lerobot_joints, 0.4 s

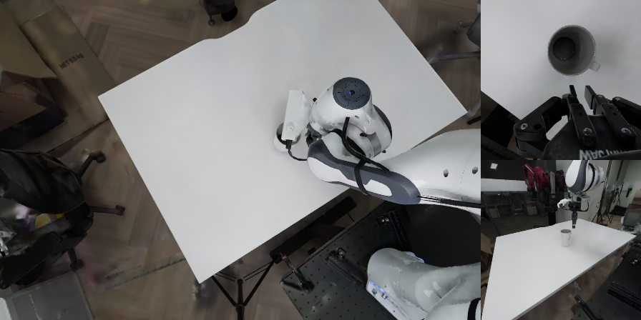R joints 2 11 -7 -140 -4 154 134, 500 -52 168, 5 -6 -100, 70 -71 8, 22. Camera 424 272 997, 15 -11 -98, -58 -82 0
{"j1.pos": 1.9, "j2.pos": 11.4, "j3.pos": -6.8, "j4.pos": -139.9, "j5.pos": -3.8, "j6.pos": 154.3, "j7.pos": 134.2, "grip.pos": 25}

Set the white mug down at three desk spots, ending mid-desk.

{"j1.pos": 8.7, "j2.pos": 12.3, "j3.pos": -5.1, "j4.pos": -136.0, "j5.pos": -4.5, "j6.pos": 150.1, "j7.pos": 151.2, "grip.pos": 48}
